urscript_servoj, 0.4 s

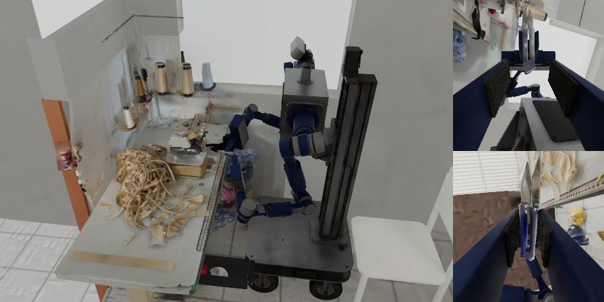R joints -101 106 68 -119 43 71 37, 319 107 188, 29 92 -26, -16 -22 -96, 18. L joints -72 -101 67 -121 -100 100 -24, 276 173 181, 22 -96 18, 15 22 96, 43. Camera 113 1616 1232, 12 -82 -56, -99 -14 0
servoj([-1.7578, 1.8501, 1.1863, -2.0758, 0.7482, 1.2402, 0.6439]) # right
rq_move(201) # right
servoj([-1.2636, -1.7713, 1.1757, -2.1190, -1.7383, 1.7457, -0.4260]) # left
rq_move(127) # left

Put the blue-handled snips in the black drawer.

rq_move(255) # right
servoj([-1.2660, -1.8258, 1.2377, -2.1460, -1.6616, 1.7194, -0.4277]) # left
rq_move(130) # left
